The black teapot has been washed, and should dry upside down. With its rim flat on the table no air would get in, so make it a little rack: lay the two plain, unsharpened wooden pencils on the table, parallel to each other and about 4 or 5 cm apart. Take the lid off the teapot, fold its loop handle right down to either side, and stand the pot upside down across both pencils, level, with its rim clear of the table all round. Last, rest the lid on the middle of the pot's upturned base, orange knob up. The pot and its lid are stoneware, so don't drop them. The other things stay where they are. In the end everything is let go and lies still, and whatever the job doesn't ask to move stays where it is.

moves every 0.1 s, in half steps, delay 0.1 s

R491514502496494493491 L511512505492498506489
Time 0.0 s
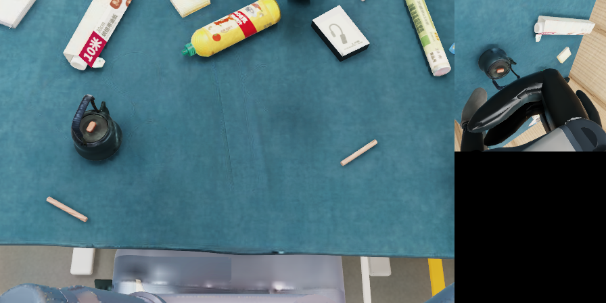C567 R605665331439563548509445583104e618603253 L396648340553571547501444583102e383586260

R481526501491486487491 L523524513484494512488
R468542503485478481486 L538538519475492516475
R463550504481474474490 L545546523470490518482
R460556503479472471484 L552550527467490520471
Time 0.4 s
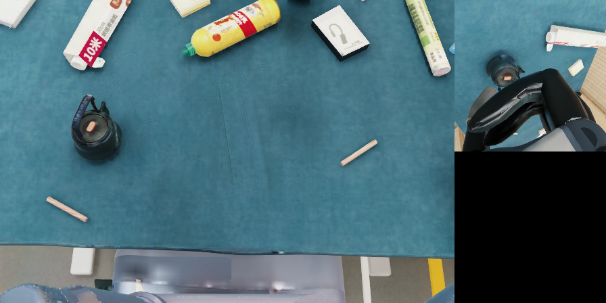C567 R601671331441572537494451587089e618602256 L401654342542582539503456590076e384583264

R460558503479470471489 L554552530467488520480
R458560502479470471484 L558554531465488519470
R459558505479470471489 L560554530465488519480
R457558504477470471484 L557550527468488518475
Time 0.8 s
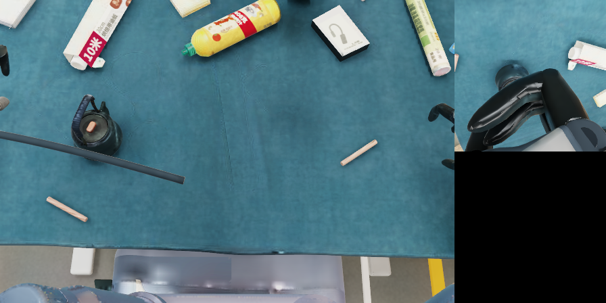C567 R593683332453587514467468589066e616600264 L411665348523595520501479598032e388584277

R457558504477468471489 L553546526470488516485
R458554502480470476486 L542536520478492512484
R464552502482474474491 L533526516483494510492
R471542500485480479491 L514514508492496506500
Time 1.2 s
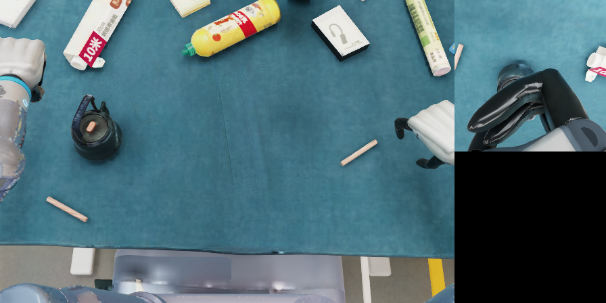C567 R585694333471595493445489583044e613597274 L420673352511599503496498600000e397588293

R473532499487486486500 L509504505
R487518501493492494500
R494508498
hold
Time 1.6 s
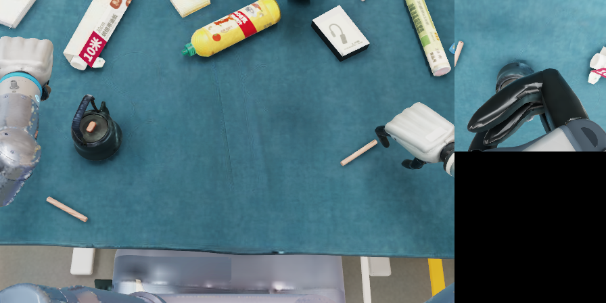C567 R581699333480597484438500578037e610596279 L422674353509600501495500600000e400589296

hold
hold
R478506510 L518518495
R460512522 L536536491
R441514531 L546544490
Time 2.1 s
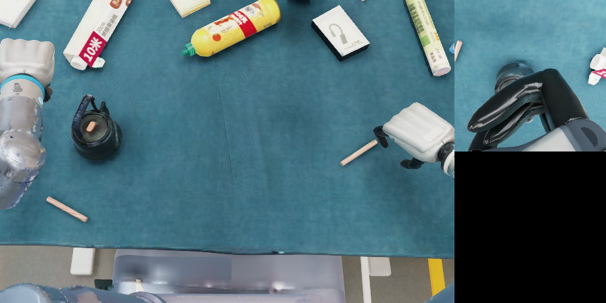C567 R579700334481597484437500578037e610597280 L423677353509600501495499600000e401592297

R436516534 L541538493
R450528523 L540516493
R469538514 L541498489
R490540505 L547492488
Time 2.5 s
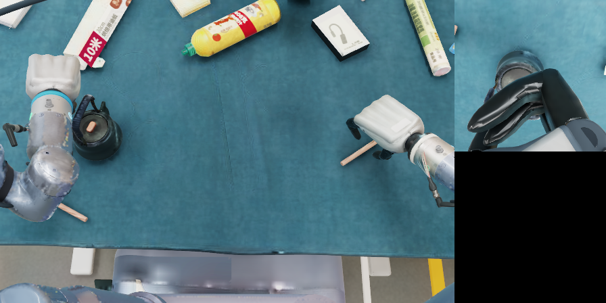C567 R569705340480597484437500578037e606602284 L431682350509600501495500600000e407602300

R497534503 L554498486
R500526500 L555506482
R501520498 L552510477
R499514498501500498491 L548520476
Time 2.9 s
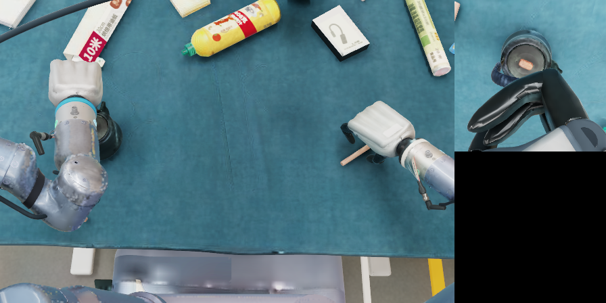C567 R568711341480597484437500578037e604609284 L441683347509600501495500600000e413607303

R501512498501500498491 L543524481
R500510500498502499489 L538532482
R502508501498502499493 L534536483
R500508500500500500490 L530542482
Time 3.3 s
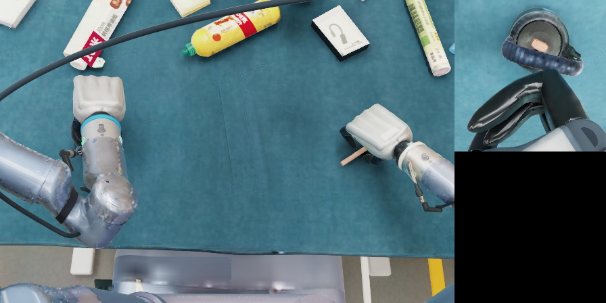C567 R568713340481597484437500578021e603611284 L449688343509600501495500600000e421616304

R499506502500500500494 L526546482
R500504500500500500487 L518542487
R501504498500500500489 L511536491
L504530493
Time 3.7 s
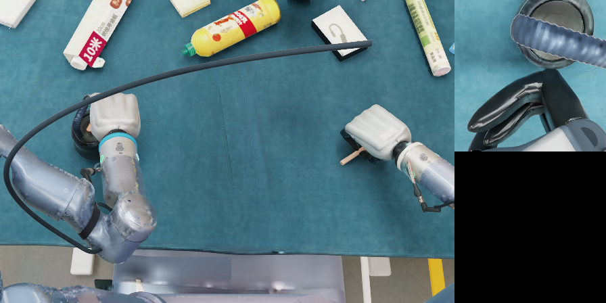C567 R568714341481597484437500578006e603611284 L453697340509600501495499600000e426623302

R501504498 L502526494
R501486498 L501518498
R501470496 L500512500
R502456501 L500506500
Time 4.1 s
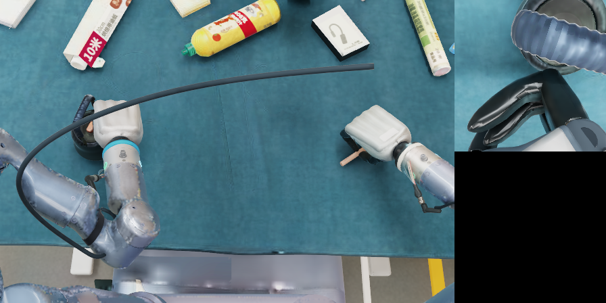C567 R568713340481597484437501578006e604610284 L453701340509600501495499600000e427625301

R502450507
R500468506 L502474499
R501488504 L502450499
L482438489501508498514
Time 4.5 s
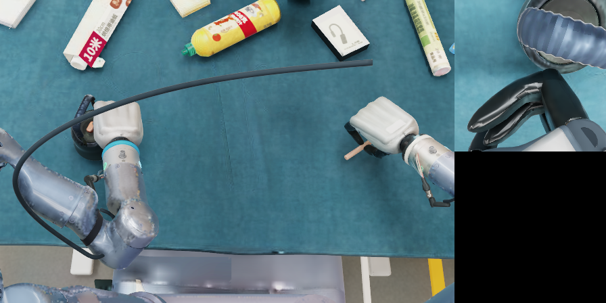C567 R568706340481597484437500578006e606604284 L454699339509600500496500600000e425624301

L466444474499518496507
L438482449498530493511
L425514435497540489509
L417534418494546492515
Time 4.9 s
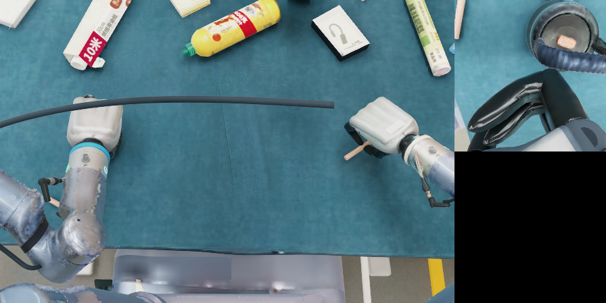C567 R568706340481597484437501578006e606604284 L447691332515599498511500599007e413614300

L421532419496548493513
L426530423496546493516
L429528428496544493512
L446522443497536495511
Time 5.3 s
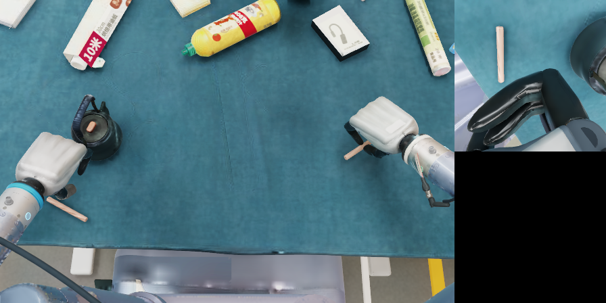C567 R568706340481597484437500578005e606604284 L431698317522597490541500591024e398605291

L459518455499528498508
L481508478499514498506
L491502493
hold
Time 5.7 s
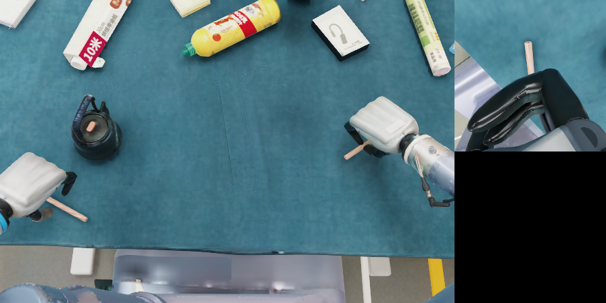C567 R568706340481597484437500578005e606604284 L424701310522596485555500584031e395605286

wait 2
L501522502
L501546502
L502552499
L501544498
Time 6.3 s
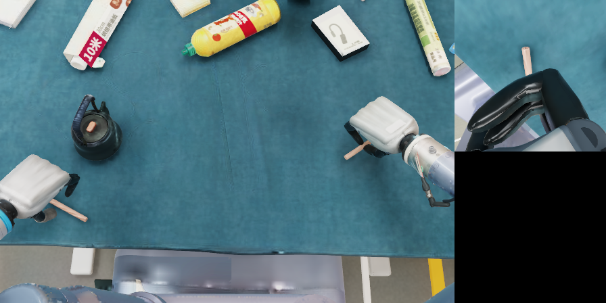C567 R568706340481597484437500578005e606604284 L424706310522596485555500583031e396609285

L500530500500498500496
L500520500
L500514500500500500495
L500512500
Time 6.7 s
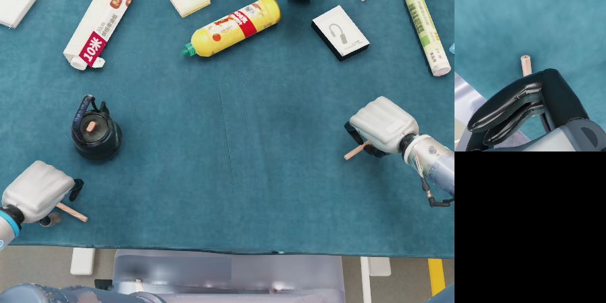C567 R568706340481597484437500578005e606604284 L424712310522596485555500584030e397614284

L500510500500500500491
L502508501500498500493
L502508501500498500490
L501508498500500500493
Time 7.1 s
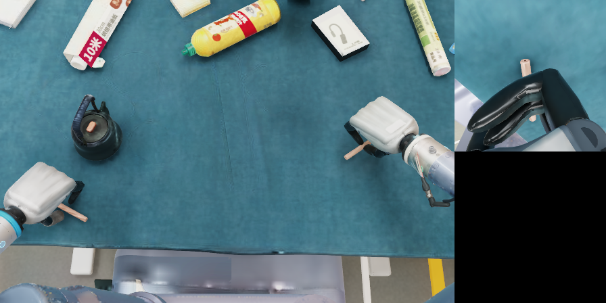C567 R568706340481597484437500578005e606604284 L424713310522597485555500584018e397615283

L501506498500500500486
L501504498500500500490
L500504500
L500504500
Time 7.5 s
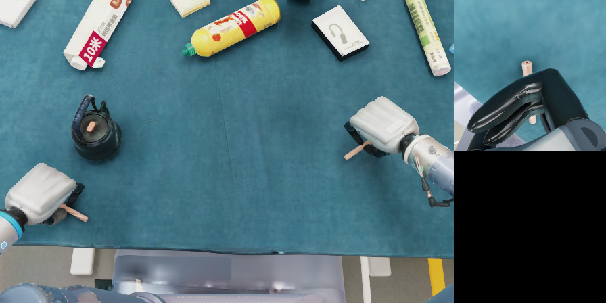C567 R568706340481597484437500578005e606604284 L424714310522597486555500583007e397615283

L500488500
L501470498
L498456501
L498454501
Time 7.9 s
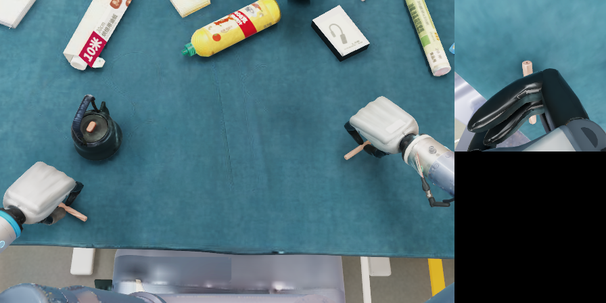C567 R568706340481597484437500578005e606604284 L425711310522596485555500584007e397613284

L498472501
L499490502
hold
hold
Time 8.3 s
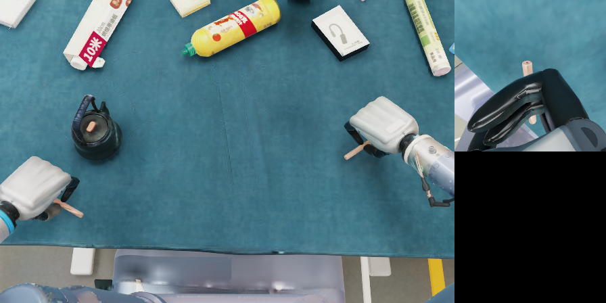C567 R568706340481597484437500578005e606604284 L424706310522596485555500584007e396608285

L523492509498494501498
L548484516496488501498
L580474527492480498498
L591472532489476501498
L605472538486472498498
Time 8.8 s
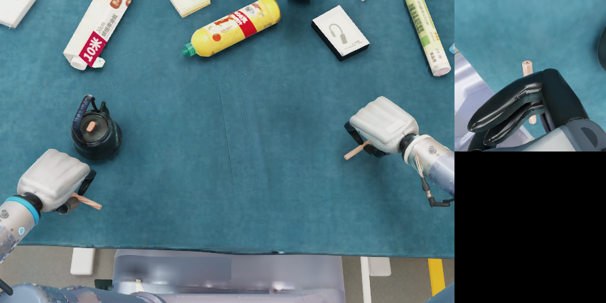C567 R568706340481597484437500578005e606604284 L435702313522596484546505588007e399607290

L609476540486470498498
L610480546485470500498
L609484548485468500498
L607490554486470498498
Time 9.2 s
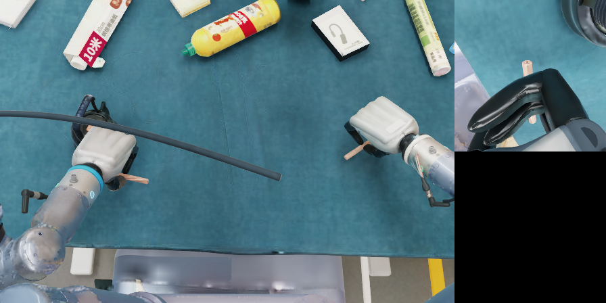C567 R568706340481597484437500578005e606604284 L457698322524595479528514595007e411610300

L605498555486474498498
L598506565487474501498
L598512565485474500498
L594518564485474500498
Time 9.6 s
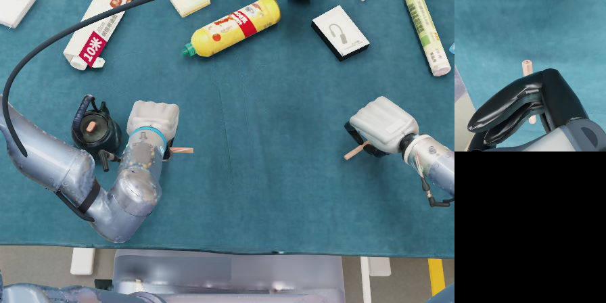C567 R568706340481597484437500578005e606604284 L476698336527593476509522597006e430614308

L590520565486474498498
L580522556488476499498
L573520550488480499498
L557530533490486497498
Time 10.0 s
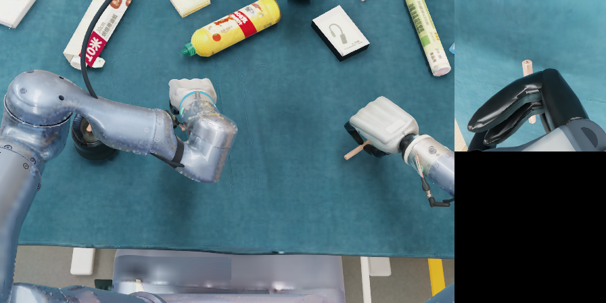C567 R568706340481597484437500578005e606604284 L492702350531591474491530595006e450615310

L543538523495490496498
L523542507496496499498
L515536500e534506489
L505526497e523498494
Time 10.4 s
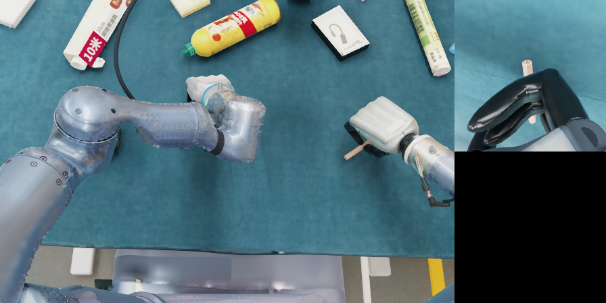C567 R568706340481597484437500578005e606604284 L498709354533590473486533593006e462618307

L502518499
L502514499
L501512496
L501510496
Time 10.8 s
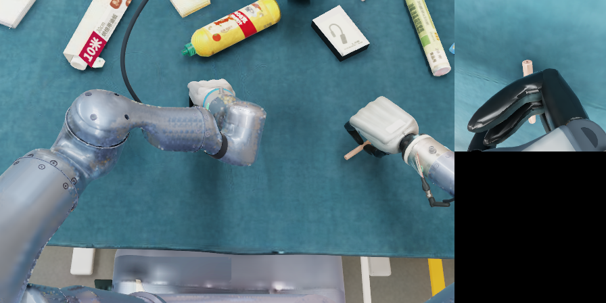C567 R568706340481597484437500578005e606604284 L499712354534590473486534593006e464618306

L501508498
L500500500500500500526
L501492498500500500526e506482508
L500482500499500502517e504474514
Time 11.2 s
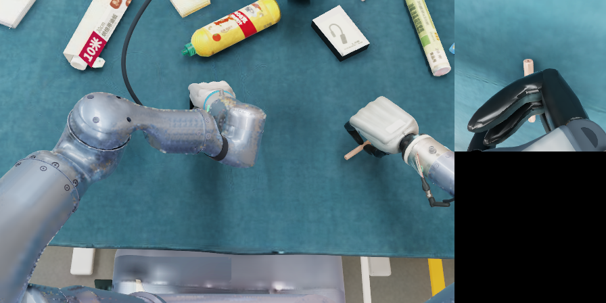C567 R568706340481597484437500578005e606604284 L499713354534590472486534593015e464618306

L498476501499500502505
L487462501
L475452499
L449436504505500504500
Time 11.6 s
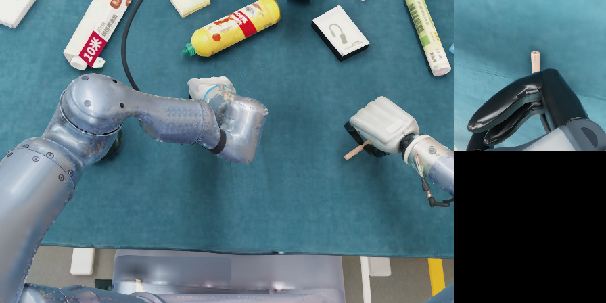C567 R568706340481597484437500578005e606604284 L498707354533590472487534593023e462612309

L435424502510502507500
L413420504519506514500
L407422505524508519500
L399426502524508519500
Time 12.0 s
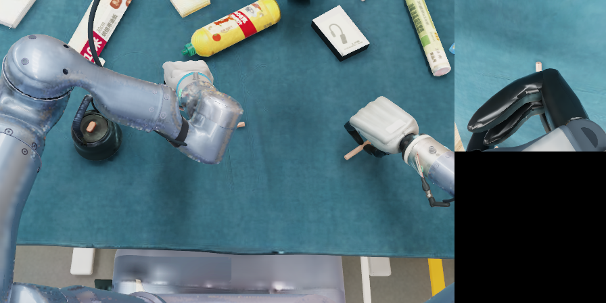C567 R568706340481597484437500578005e606603284 L486692353527594479488525596023e450603314

L401426503526508520500
L393436503526508520500
L394444501526510520500
L384460500517506513495
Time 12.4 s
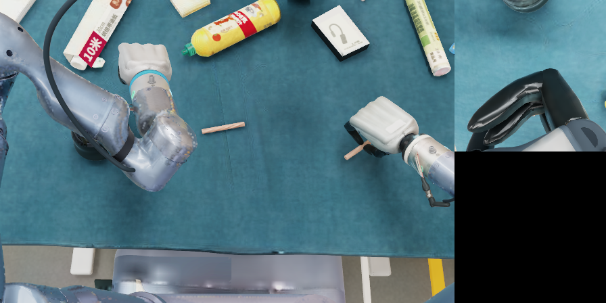C567 R568706340481597484437500578005e606603284 L466678353514599495493506600023e439595315

L384470500509502507495
L377484500503498503489
L380496499501500502490
L385506496499500502492
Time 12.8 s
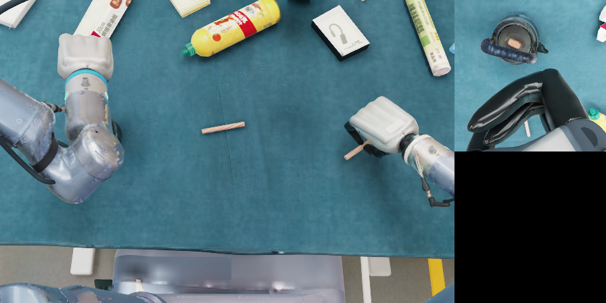C567 R568706340481597484437500578005e606603284 L443673353509600501495499600015e423588312

L393510496
L416510497498500499494
L434508498
L467504499
